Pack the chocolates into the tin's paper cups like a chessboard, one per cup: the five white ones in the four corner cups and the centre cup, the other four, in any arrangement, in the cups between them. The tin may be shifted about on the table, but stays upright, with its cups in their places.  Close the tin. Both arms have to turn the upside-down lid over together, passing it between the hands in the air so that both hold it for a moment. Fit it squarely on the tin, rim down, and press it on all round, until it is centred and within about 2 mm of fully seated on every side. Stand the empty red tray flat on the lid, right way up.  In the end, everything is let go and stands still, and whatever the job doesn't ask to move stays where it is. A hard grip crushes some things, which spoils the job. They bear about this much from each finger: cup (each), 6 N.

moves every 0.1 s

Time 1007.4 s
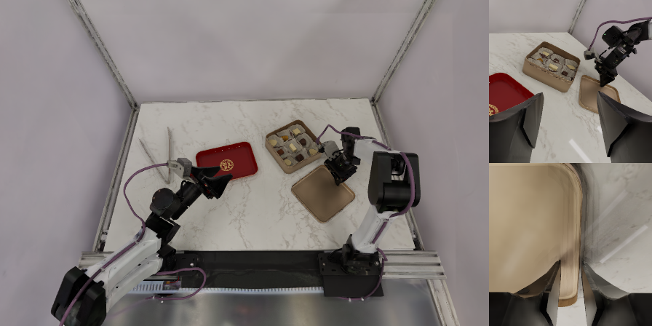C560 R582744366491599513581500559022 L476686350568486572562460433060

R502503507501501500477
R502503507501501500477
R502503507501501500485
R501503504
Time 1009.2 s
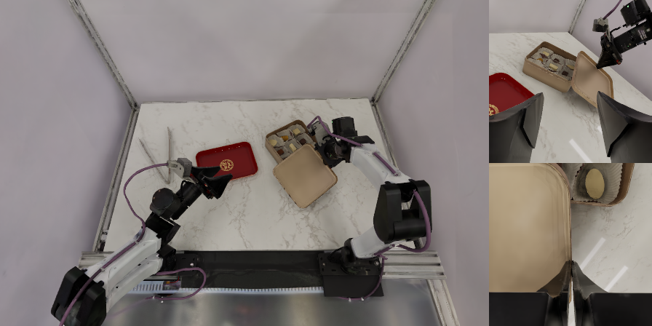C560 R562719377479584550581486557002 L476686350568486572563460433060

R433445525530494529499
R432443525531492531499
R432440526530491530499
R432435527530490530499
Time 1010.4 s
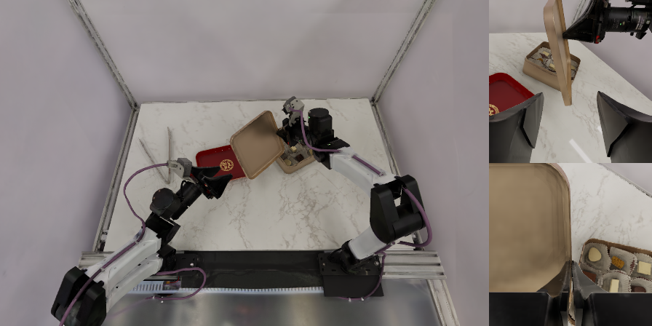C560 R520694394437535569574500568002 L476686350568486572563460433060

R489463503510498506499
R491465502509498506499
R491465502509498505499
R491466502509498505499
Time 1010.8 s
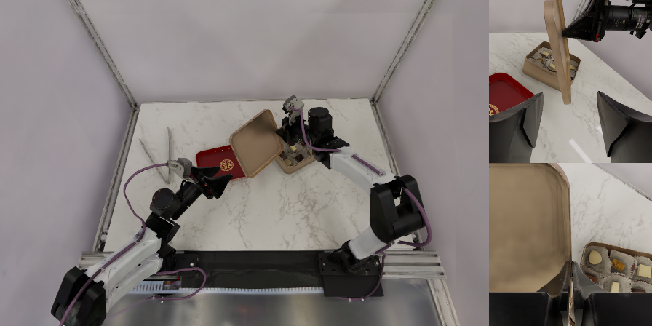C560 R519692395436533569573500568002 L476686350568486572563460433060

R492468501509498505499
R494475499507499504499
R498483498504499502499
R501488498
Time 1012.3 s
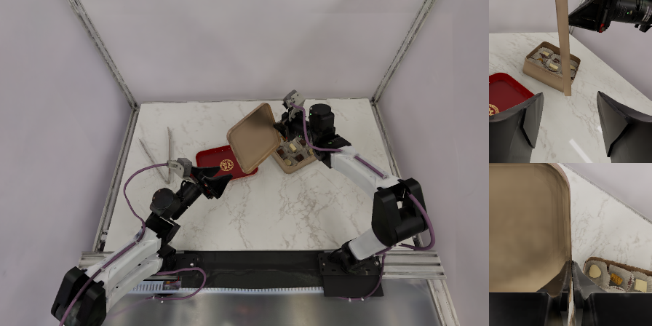C560 R517685395433526570572499569002 L476686350568486572563460433060

R500502500
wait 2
L502499502499501501500
L504498504
L509496510498501502500
L513491515498502502500
L518484520498503502500
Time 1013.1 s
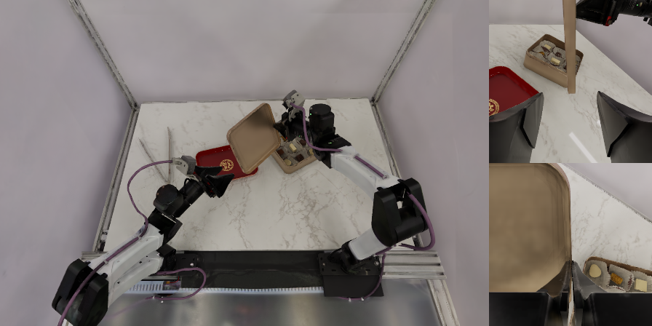C560 R517685395433526570572499569002 L478689353569493572564459435060

L520476522499503501500
L521476521499504501500
L520476519500504501500
L518483517499503501500
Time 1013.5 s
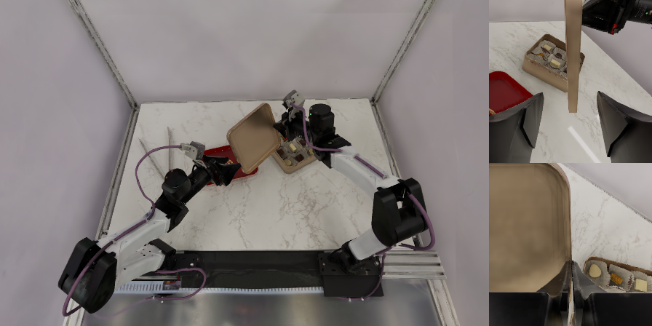C560 R517685395433526570572499569002 L483687360570498571564458436060

L516488515499503501500
L515489515499502501500
L514488516
L511486512501502500478
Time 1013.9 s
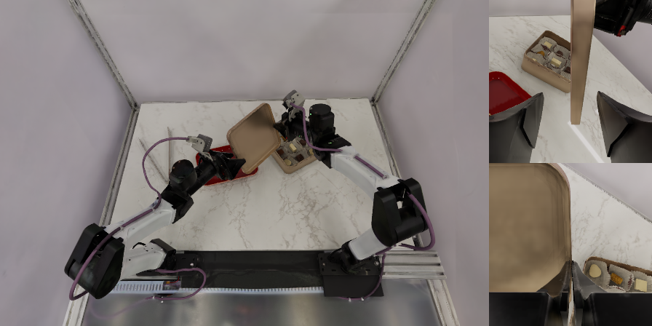C560 R517685395433526570572499569002 L487688365571503571565457437058

L508485507502502499478
L505483503503502499483
L504483502503502498500
L504483502503502498500
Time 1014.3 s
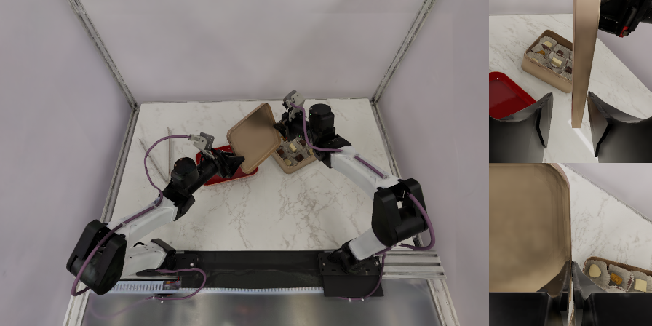C560 R517685395433526570572498569002 L488688365571503570565457437039

L504483502503501498500
L503485502503501498500
L502491500502501499479
L501498499501501500479
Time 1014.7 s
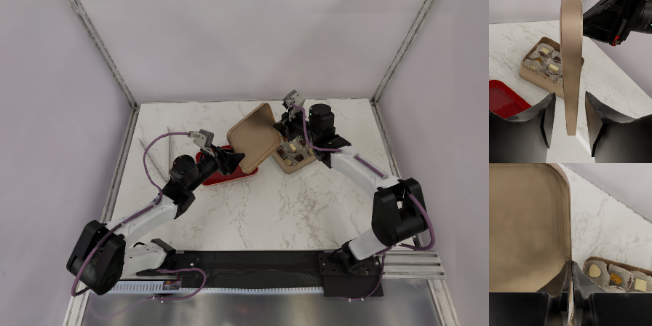C560 R517685395433526570572498569002 L488684366572500570563458435026

L500500499500500500485
hold
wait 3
L500499500500500500491
L500499500500500500491
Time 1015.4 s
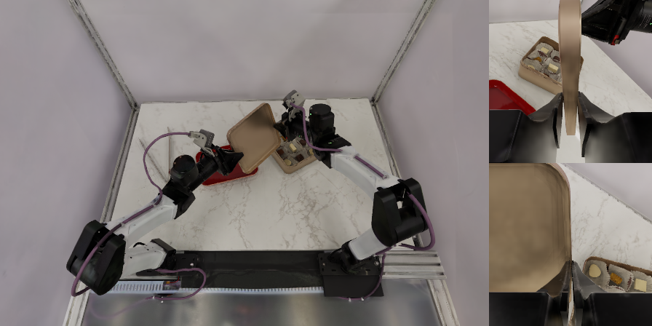C560 R517685395433526570572498569002 L489684366572501570563458435016

L500499500500500500493
hold
hold
hold
L499499500500500500487
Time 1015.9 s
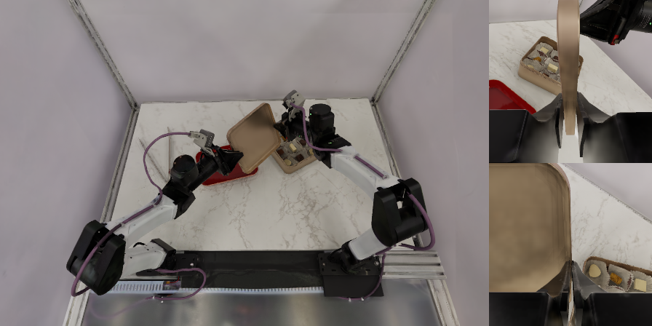C560 R517685395433526570572498569002 L489684366572501569563458435013

hold
hold
hold
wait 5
R500501500500500500523
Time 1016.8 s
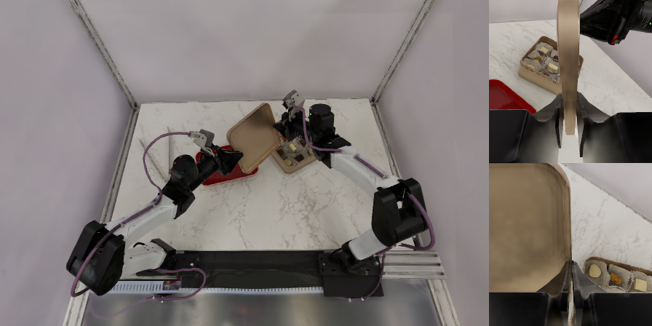C560 R517685395433526570572498569002 L489684366572501569563458435013

R500501500500500500523
R500501500500500500520
L501497500
L501496500
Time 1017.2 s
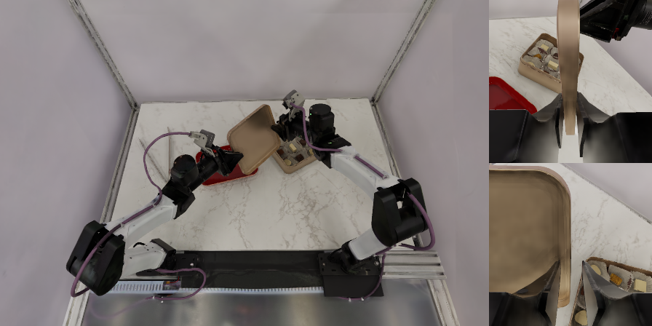C560 R517685395433526570572498569024 L489685365572502569563457435013

L501496501
L500496501
R504496496500500500500 L500496501
R507491492501500501500 L500496501
R515487483 L501497500
R523482475501500500500 L500497500
R539492475494506498500
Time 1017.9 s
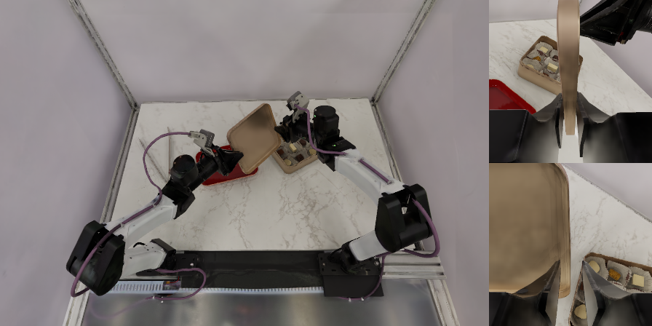C560 R521682392434525571573498568024 L489684366572501569563458435013

R551506478488510496500
R562528483477518492500 L509495512510501511490
R568547485468523490500 L518490523519503521490
R566552486463527488488 L529491537531505534490
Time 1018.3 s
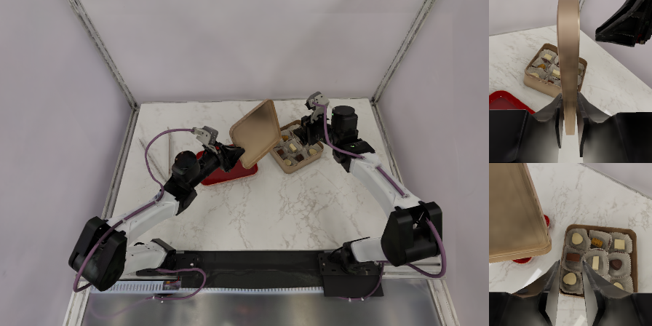C560 R538687389448540576583503555022 L491680370573499568565471430013

R564543486462530488488 L536500543537506542490
R561534489463532488486 L538520543540506547490
R561535488462533488494 L537533541540506548490
R563538484463531488490 L537539539542507548490
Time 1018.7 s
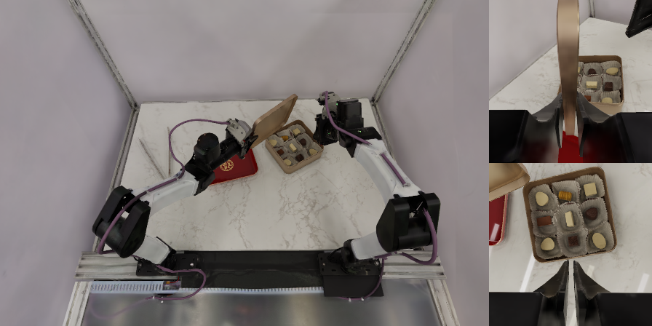C560 R553695389471564571595507532005 L502682381577503564563517424013

R565539481465529488495 L538535537544508545490
R564536479470525489500 L541530534547510543490
R562531480474521491500 L543528531549512540490
R549522482480516493500 L542533526548512537490
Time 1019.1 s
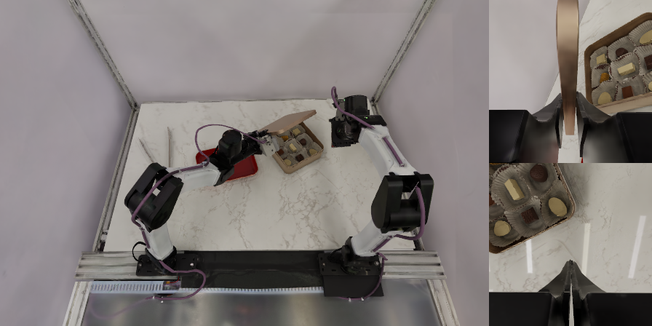C560 R574709387496586551600503503000 L516697393580512558533572439013

R536513485485511495500 L540538521546512535490
R520505488491506496500 L536542515541511531490
R510498491494503498500 L534542511538511527490
R504496493496502498500 L527529508530509520490
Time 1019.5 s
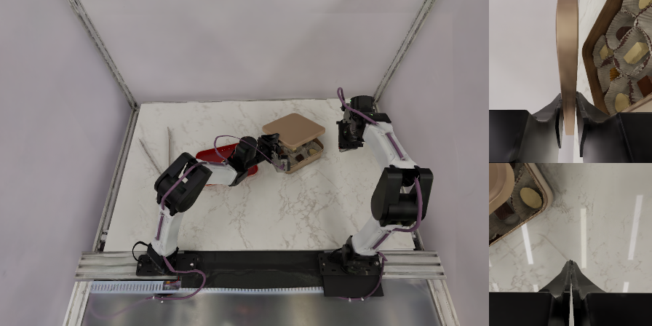C560 R580712385501590544600500497000 L525711398582517554504593464013

R503495494497502499500 L521519506524507514490
R503496494497502499500 L513504503516504508490
R503497494497502499500 L509495501511503503490
R503497495 L506495500506502501490
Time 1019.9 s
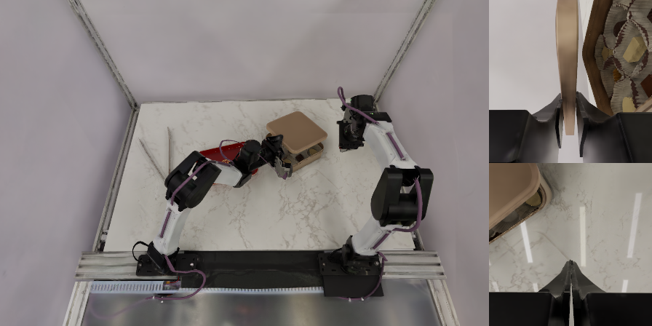C560 R580711384502590543600499496000 L529715400583516553492598483013

R502498496 L505498499503501501490
R501500497 L505502499
L504503499
L504504499
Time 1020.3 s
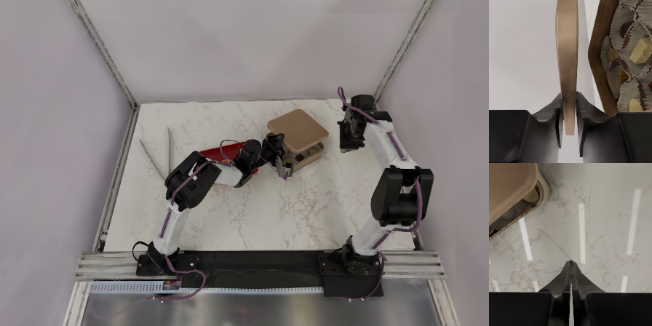C560 R581711383503591542600499495000 L530714400584515553492599486013

L502505499
L500506499
L499505500
L499503500
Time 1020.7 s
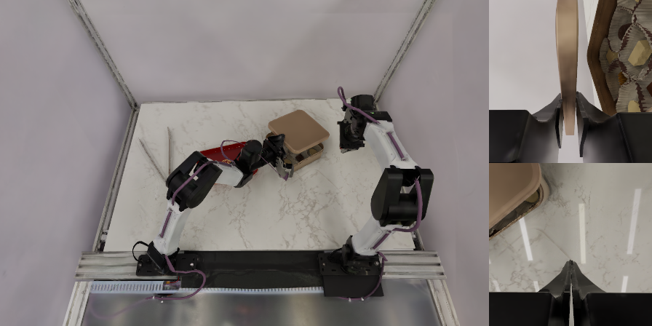C560 R581711383503591541600499495000 L531714400584515552491599485013

L499503500
L499503500
L499503500
L499503500
L499503500
L499503500
L499503500
L499502500
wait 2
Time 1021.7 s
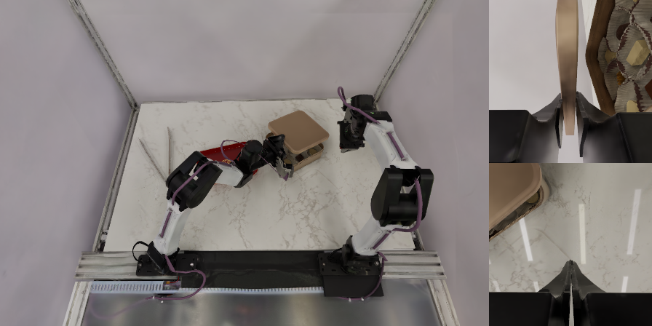C560 R581711384503591542600499495000 L531715399584516552491598485013

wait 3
L499507500499501500490
L499513500499501501490
L499519500498502502490
L499520500498503502490
L500518500498503501490
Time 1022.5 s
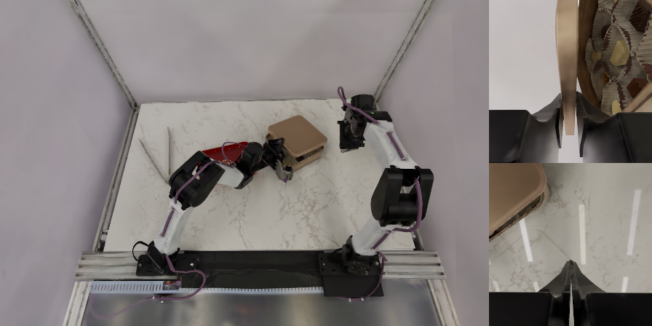C560 R581711384503591542600499495000 L531721399584520551488598482013

L501515500499504501490
L500509501500503500490
L500506501
L499505501
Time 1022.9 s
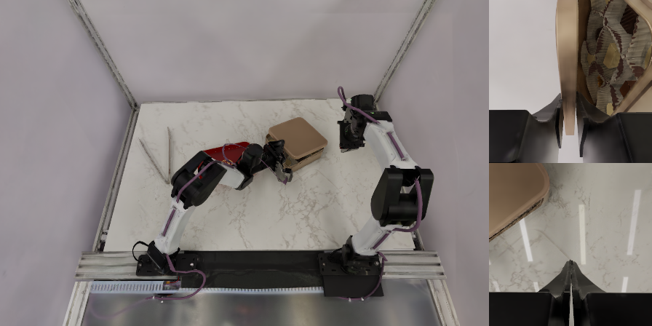C560 R581711384503591542600499495000 L531723399584520550487598483013

L498505501
L498503498498502500490
L497502495498502500490
L496502492498502501490
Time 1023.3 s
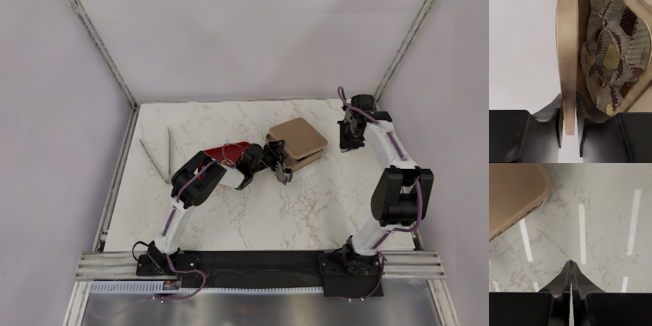C560 R581711384503591542600499495000 L531723398585520549487598483013

L494502489497502501490
L493502487497502501490
L493503484496502502490
L493503483496502502490
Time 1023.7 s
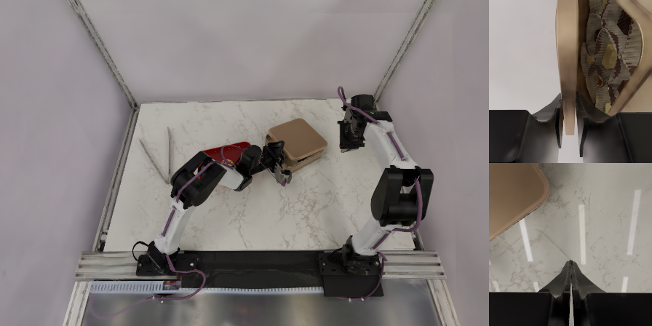C560 R581711384503591542600499495000 L531723397585519549487598484013

L493505482495502503490
L492507484497503503490
L492509485498503503490
L491510485499504503490
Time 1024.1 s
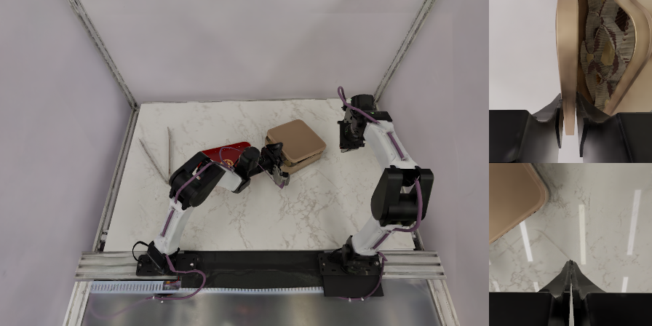C560 R581711384503591542600499495000 L529723395585519549486598486013

L491511486500505503490
L491511486500505503490
L492510487499505503490
L491510488500505503490
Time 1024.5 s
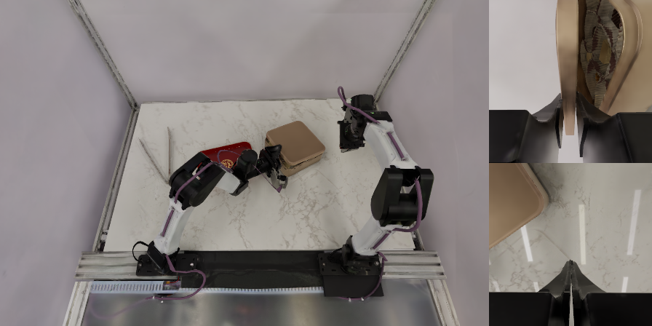C560 R581711384503591542600499495000 L528724394586518547486598488013

L490511489502504503490
L490511490503504504490
L490511491505504505490
L491508493503503504490
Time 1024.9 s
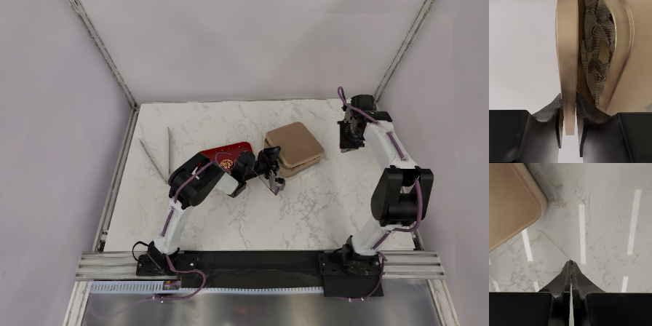C560 R581711384503591542600499495000 L527725392587517545485599492013

L491506494500502502490
L491505495497501501490
L491504495496500500490
L491502495496500500514
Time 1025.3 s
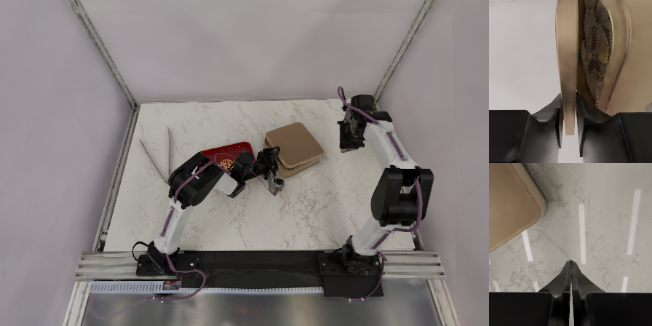C560 R581711384503591542600499495000 L526725392588517545485599493013

L490500495497500501500
L489498494497500501515
L489493495
L490488496499499499516
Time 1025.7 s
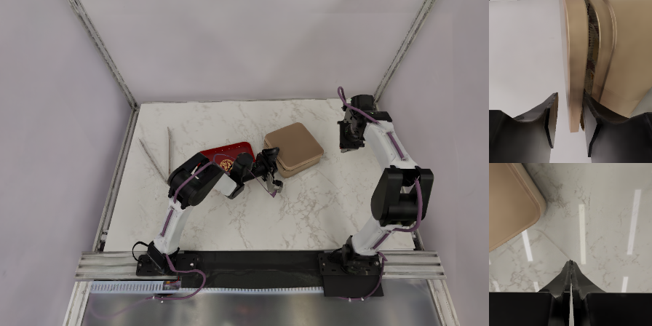C560 R581711384503591542600499495000 L525726391588518544483598492029

L490485496499499499515
L485485494499499499511
L480488492498498500500
L477486491498498500500
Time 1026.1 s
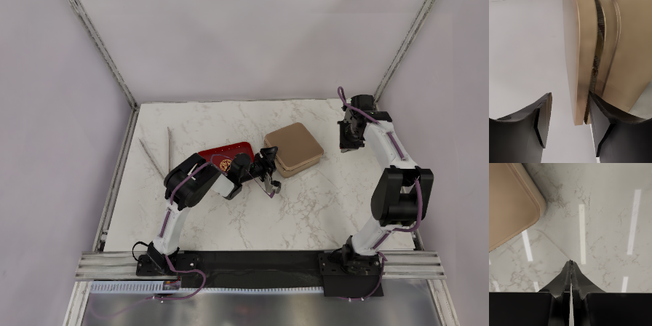C560 R581711384503591542600499495000 L522724389587519545483598491041

L476484491498498500500
L473481488498497499500
L469481485498497499500
L465487482497497500500
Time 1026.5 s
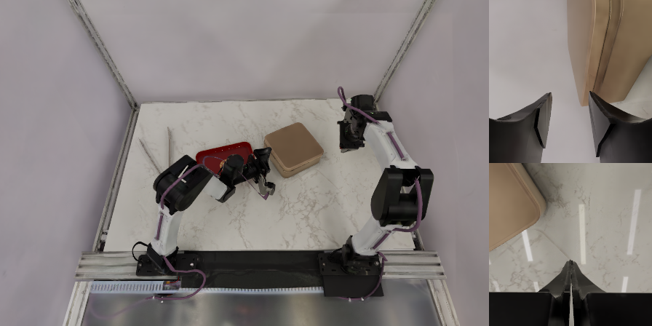C560 R581711384503591542600499495000 L515721386586519547483598491041

L463490483497496501500
L470494486497497501500
L477496489497497501500
L486498493497498500500
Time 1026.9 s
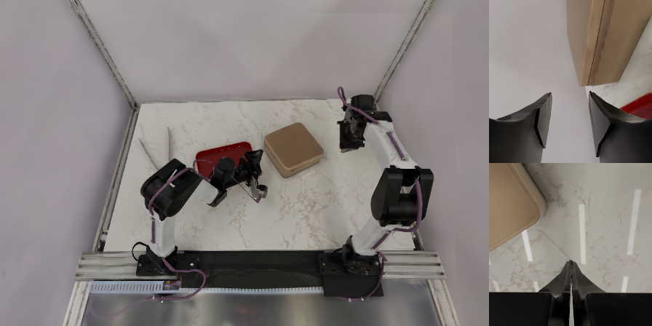C560 R581711384503591542600499495000 L508719383585521549483598489041

L489500494497499500500
L491500496
L491500496
L492499496
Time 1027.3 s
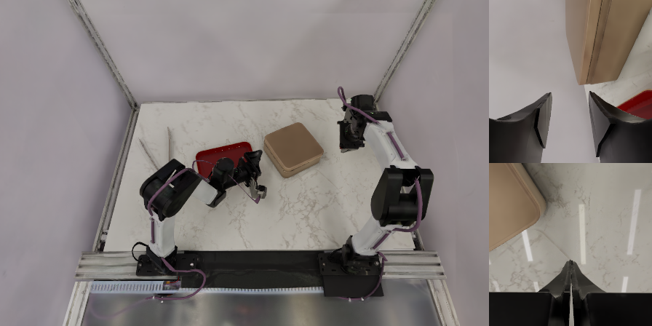C560 R581711384503591542600499495000 L507719382585521549482598489041

L493499496
L494498497
L497499498
L499501499
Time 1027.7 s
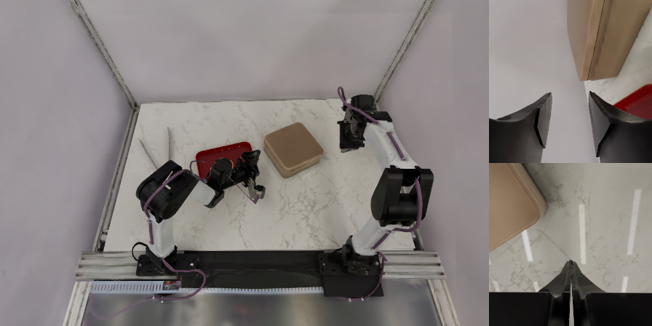C560 R581711384503591542600499495000 L506718382584521549483598488041

L500504499
L500503499
L500502500
hold
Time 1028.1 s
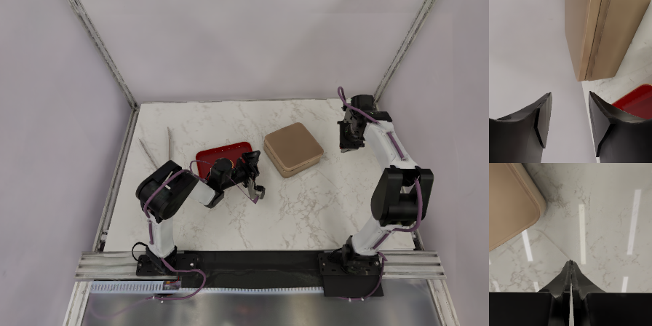C560 R581711384503591542600499495000 L506719381584522549483598486041

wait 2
R494505513500498500500
R488510526500497500500
R481515543501494500500
R476515557503493500500
R472512563505491500500
